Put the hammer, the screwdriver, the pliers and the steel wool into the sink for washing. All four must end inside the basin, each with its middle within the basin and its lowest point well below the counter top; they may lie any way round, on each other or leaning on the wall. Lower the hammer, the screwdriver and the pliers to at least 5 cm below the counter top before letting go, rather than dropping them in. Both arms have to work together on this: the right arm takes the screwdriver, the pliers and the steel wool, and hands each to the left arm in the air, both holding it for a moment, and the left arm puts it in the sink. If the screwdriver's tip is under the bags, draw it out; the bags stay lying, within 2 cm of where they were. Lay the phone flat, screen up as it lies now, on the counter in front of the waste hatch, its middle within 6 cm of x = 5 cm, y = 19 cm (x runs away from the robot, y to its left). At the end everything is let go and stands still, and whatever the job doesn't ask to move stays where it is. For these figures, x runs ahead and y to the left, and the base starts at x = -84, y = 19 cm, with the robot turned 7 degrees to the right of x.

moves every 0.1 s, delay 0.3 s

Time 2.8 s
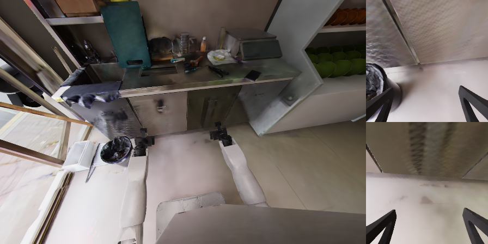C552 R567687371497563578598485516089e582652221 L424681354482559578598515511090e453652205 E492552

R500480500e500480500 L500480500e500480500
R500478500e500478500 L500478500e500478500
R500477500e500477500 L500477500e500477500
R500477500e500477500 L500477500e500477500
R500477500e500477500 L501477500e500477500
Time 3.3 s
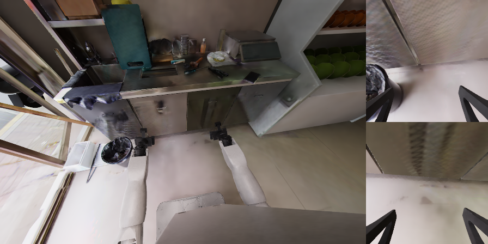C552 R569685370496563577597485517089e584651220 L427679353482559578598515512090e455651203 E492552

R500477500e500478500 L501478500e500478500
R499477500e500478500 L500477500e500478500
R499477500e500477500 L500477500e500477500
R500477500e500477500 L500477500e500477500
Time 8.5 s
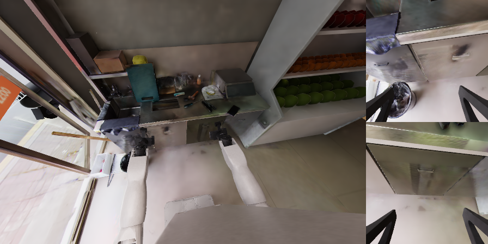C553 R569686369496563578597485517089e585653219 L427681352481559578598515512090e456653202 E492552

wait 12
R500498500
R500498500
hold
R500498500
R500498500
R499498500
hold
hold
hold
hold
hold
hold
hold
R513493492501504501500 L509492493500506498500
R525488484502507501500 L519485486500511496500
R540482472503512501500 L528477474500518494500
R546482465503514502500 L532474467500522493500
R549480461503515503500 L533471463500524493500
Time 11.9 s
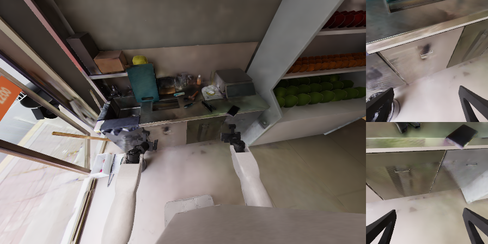C553 R592676357513558581599487494089e582652205 L445669339519559579597501476090e441649189 E492552

R549478463504515503500e496493474 L537469465501525493500
R550478463504516503500e500493477 L536470467501524493500
R550477463504515503500 L535471468501523493500
R551475465504515502500 L526477475501518495500e473485504
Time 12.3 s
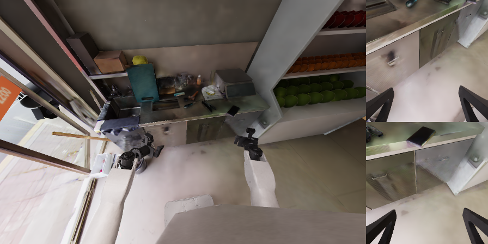C553 R617666341530554579595493468089e577650193 L464656323556553564579489440090e425643182 E492552

R547478466504514502500 L519482482500513496500e478487505
R533483474503511503500e506495488 L508490491500507498500
R525488480502508502500e514494488 L501494499
R513493490 L500497501
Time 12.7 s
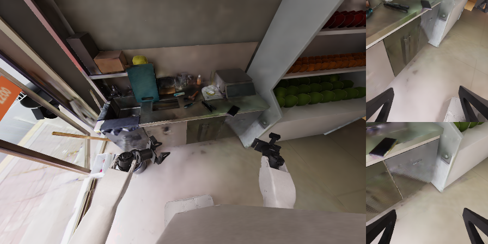C553 R637657328544550574587496451089e577649188 L475648313574548548561483423090e416638181 E492552

R506495497 L501498500
R500497501 L500498500
R498498501 L500498500
R500498500
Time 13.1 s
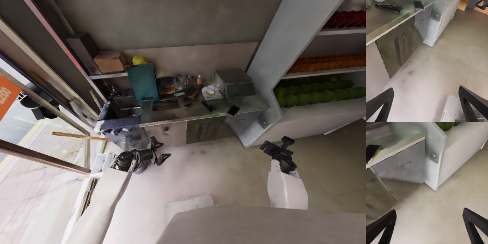C553 R646654321550550570582499442089e578648184 L476647311576547545558482421090e413637182 E492552

hold
R500498500
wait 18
B505501500
B510503499
B515504498
B518505498
B519505498
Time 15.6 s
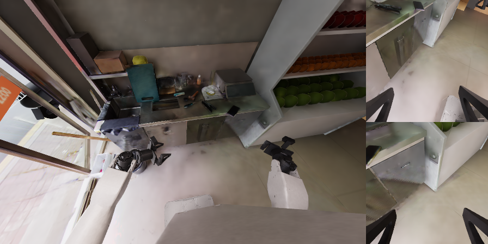C553 R646654322550550571582500443089e578648185 L477647312576547545558482420090e413637183 E492552

B519506498
B519506497
B520506497
B520506497
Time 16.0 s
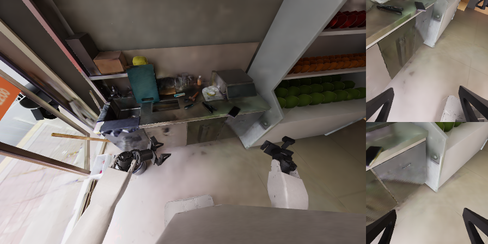C552 R644653325550550571582500443089e577646188 L475646315576547545558482420090e412635185 E492552

B520506497
B520506498
B519506498
B519506498
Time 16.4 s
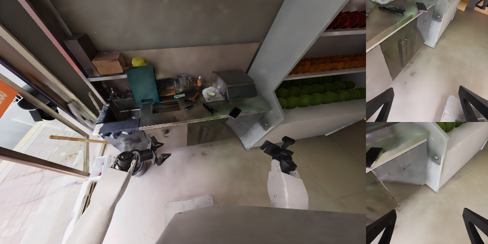C552 R644653324549550571582500443089e577646186 L475645313576547545558482421090e412635183 E492552

B519506497
B519506497
B520506497
B520506497
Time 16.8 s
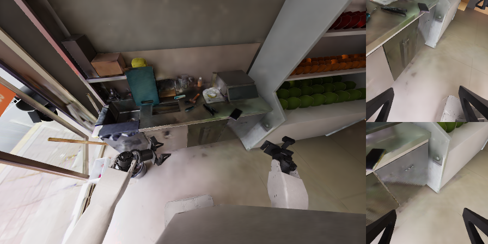C552 R644652321551550570581500442089e575646185 L475645313577547544557482420090e410635184 E492552

B520506497
B520506498
B519506498
B519505498
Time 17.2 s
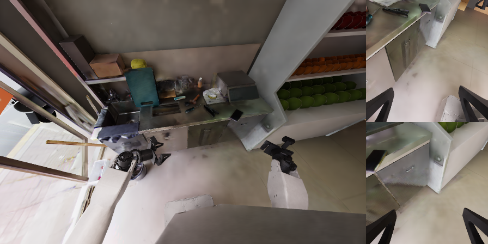C552 R645654325550550571582500442089e577648188 L476647315576547545557482420090e412637186 E492552

B519505497
B519505497
B520506497
B520506497
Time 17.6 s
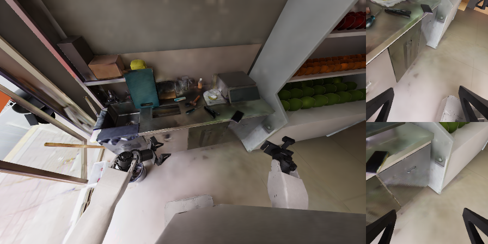C552 R647652325550550570582500442089e579645188 L478645315576547544557482420090e414635186 E492552

B520506497
B520506498
B519506498
B519506498
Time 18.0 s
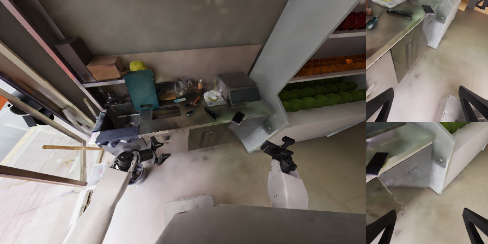C552 R645653324550550570581500442089e576647187 L476646315577547544557482420090e411636186 E492552

B519506497
B519506497
B520506497
B520506497
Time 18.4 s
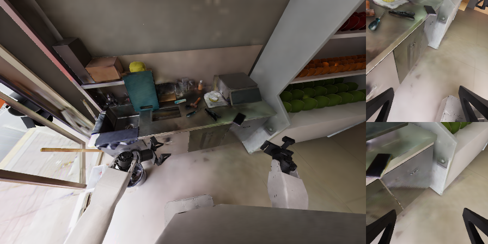C552 R646654326550550570581500442089e577647190 L477646318577547544557482420090e412636189 E492552

B520506497
B519506497
B519506497
B519506498
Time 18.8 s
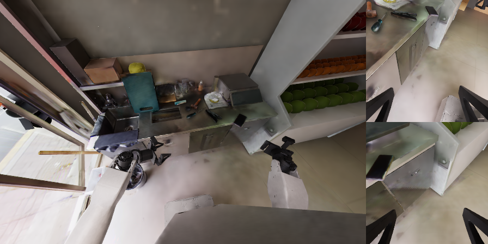C552 R646656321550550570582500442089e578649185 L477648312577547544557482420090e413638183 E492552

B519506498
B520506498
B520506497
B520506497
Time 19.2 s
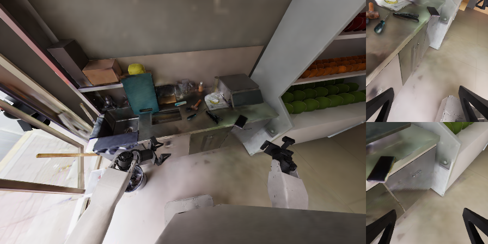C552 R649653328549550571582500443089e582646191 L480646317576547545558482421090e417635187 E492552

B519506497
B519506497
B519506497
B519506498
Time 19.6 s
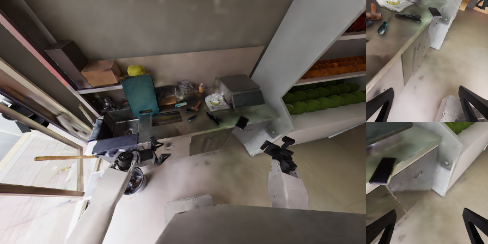C552 R646655322550550571582500443089e579649184 L477648311576547545558482420090e414638181 E492552

B519506498
B520506497
B520506497
B520506497
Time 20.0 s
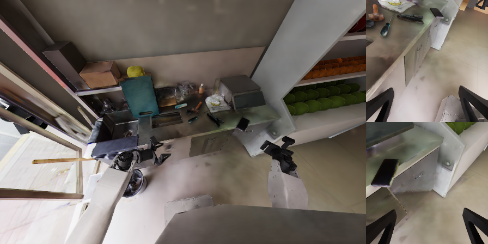C553 R644654323550550571582500442089e576647186 L475647313576547545557482420090e412636184 E492552

B520506498
B519506498
B519506497
B519506497
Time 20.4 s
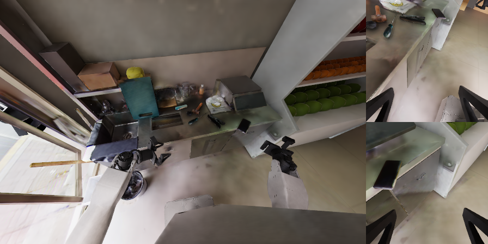C552 R645652323550550570582500442089e576646187 L475645314576547544557482420090e411635185 E492552

B519506497
B519505497
B519505498
B520506497
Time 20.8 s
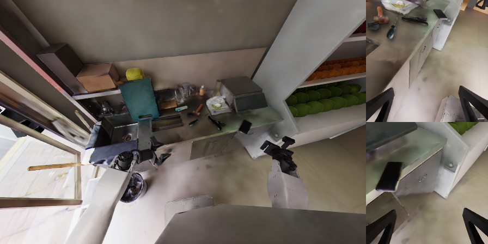C552 R644653323550550570581500442089e575646186 L475646314577547544557482420090e411636185 E492552

B520506497
B520506497
B520506498
B519506498
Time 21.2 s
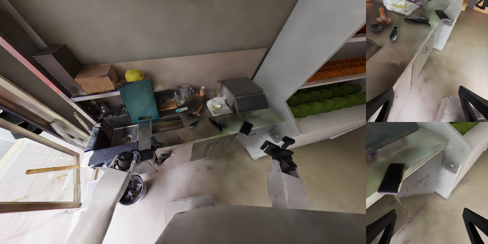C552 R641653325550550571582500443089e574646188 L472646315576547545558482420090e409635186 E492552

B519506498
B519506497
B519506497
B519506497
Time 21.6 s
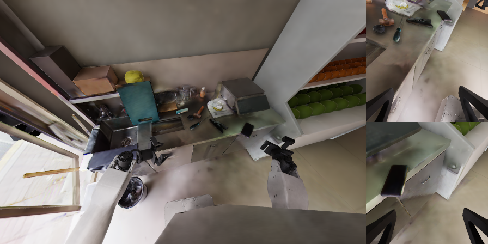C553 R646654321550550571582500443089e579647183 L477647310576547545558482420090e414637181 E492552

B519506497
B519506497
B520506498
B520506498
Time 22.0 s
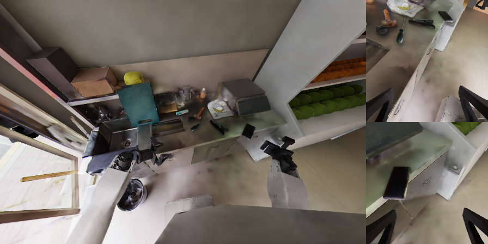C552 R642653320550550570582500442089e574646183 L473646311577547544557482420090e409635182 E492552

B520506497
B519506497
B519506497
B519506497
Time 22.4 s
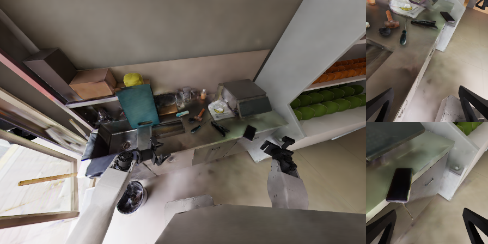C552 R648656319550550570582500442089e580650183 L479649310577547544557482420090e415639181 E492552

B519506497
B520506498
B520506498
B520506498
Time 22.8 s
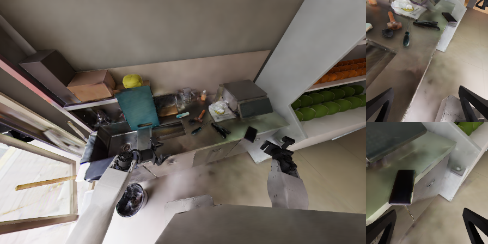C552 R645653324550550571582500442089e576646188 L475646315576547544557482420090e411636186 E492552

B519506497
B519506497
B519506497
B519506497
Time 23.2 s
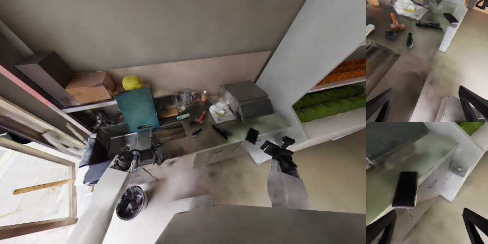C552 R646653325550550570582500442089e577647188 L477646316576547544557482420090e413636187 E492552

B519506497
B519506498
B519506498
B520506498
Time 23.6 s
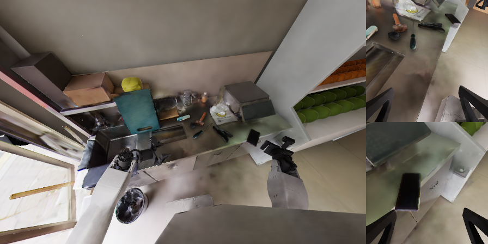C553 R648652319550550571582500443089e580645182 L479645310576547545558482420090e415634180 E492552

B520506497
B520506497
B519506497
B519506497
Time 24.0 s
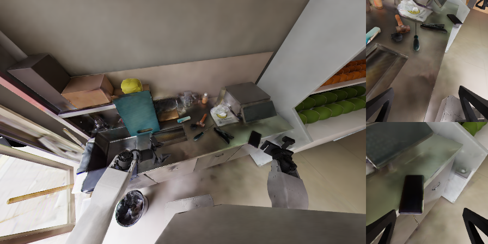C552 R643653320550550570582500442089e574646183 L473645311577547544557482420090e409635182 E492552

B519506497
B519506498
B519506498
B519506498
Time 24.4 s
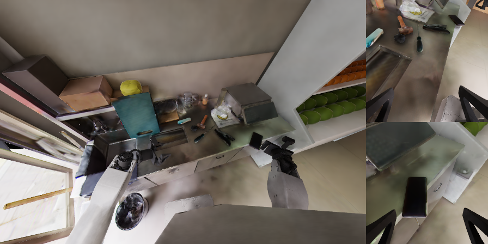C553 R644657321551550570581500442089e575650184 L475649313577547544557482420090e410639184 E492552

B519506497
B520506497
B520506497
B520506497
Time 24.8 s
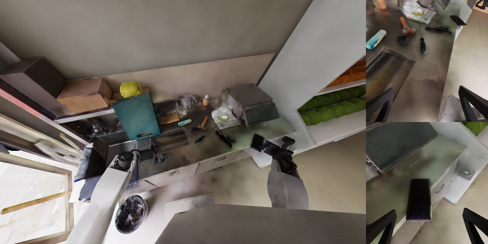C552 R648655324550550571582500442089e580649187 L479648314576547544557482420090e415638185 E492552

B515505498
B509503499
B505502500
hold
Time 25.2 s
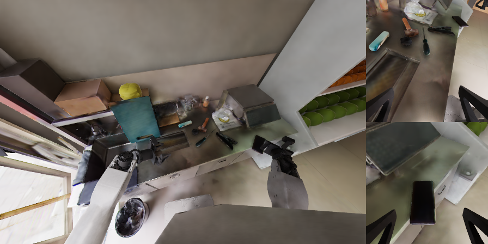C553 R643650317550550570581500442089e574643181 L473642309577547544557482420090e409632180 E492552

hold
hold
hold
R503504507 L510502510499499501464
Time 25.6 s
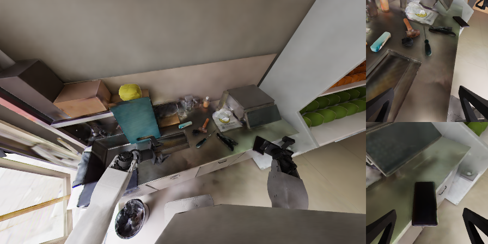C552 R644654320550550571582500442089e576647184 L474647311576547544557482420090e411637182 E492552

R506511512499500501500 L521505520498498502464
R511519522497500502500 L534506534498496503478
R514523529497500503500e528504525 L541505544498495502500
R516526534497500503500e532503530 L547505548497495502500
R519526535497500501500 L547504550497495502500
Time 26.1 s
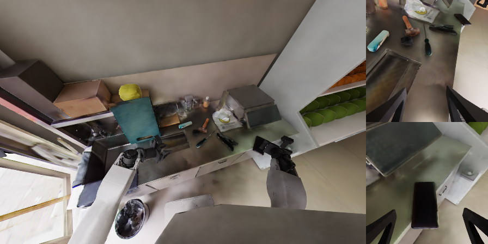C552 R646658324550552570581500442089e578648188 L481650316574551544559482422051e415640190 E492552

R518527529494500503500 L547504550497494502500
R514527525493500505500 L548505549497494502500e541507552
R510527518491500506500 L550506548496495502500e542504552
R509526514490500507500 L549506547496496503500
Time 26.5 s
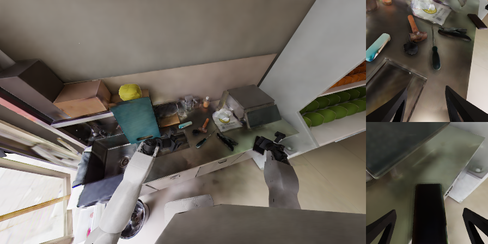C552 R650669335547557567582500442089e586650197 L496654332569556546565481426053e427646205 E492552

R506520510491500506500e519497519 L547504550497494503500
R505515508493500505500e520496513 L550504548497495502500
R507506503496500501500 L554507546496496502500
R503500501 L554507546495495503500
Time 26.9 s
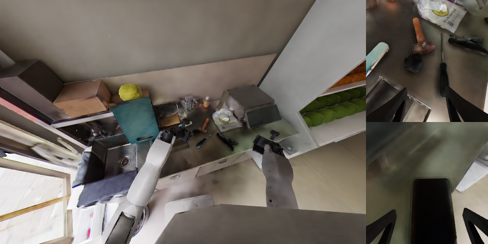C552 R653681341541570559582501442089e590651208 L514660350562562548572480433053e444648224 E492552

Re511496496 L552506545495495503500
Re515495494 L553507545495496503500
L543518535492499506500e527470552
R506498498 L534526524488501508500e497463560
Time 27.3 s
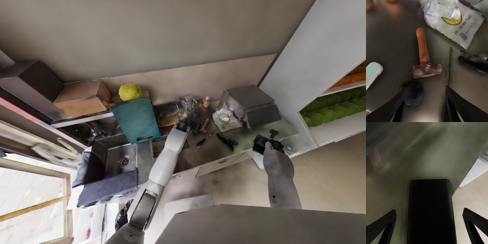C552 R655684342540573555581501441089e595650211 L533666370555568548578480441053e465644243 E492552

L516528516488503509500e478461559
R498499501e518493494 L496533519488501512500e478460557
R498499501e517493494 L488524516492500510500e484469541
R503498499 L489512513495499507500e491479526
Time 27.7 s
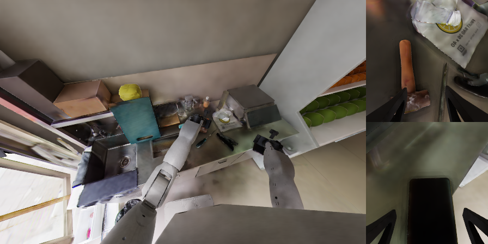C552 R655684342540573555581500442089e598649210 L551674377553576539577476441053e473635259 E492552

R505497498 L492499509499499503500
R496501501 L497492506
R494501501
L501502497
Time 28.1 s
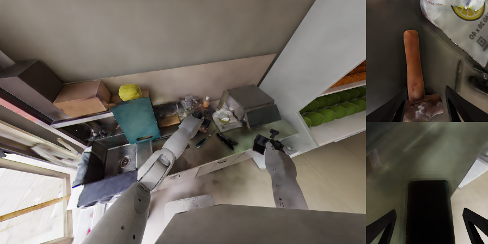C552 R656683342540573556581499442089e602648209 L548680382546583533580479443053e468628270 E492552

L500501498
hold
hold
hold
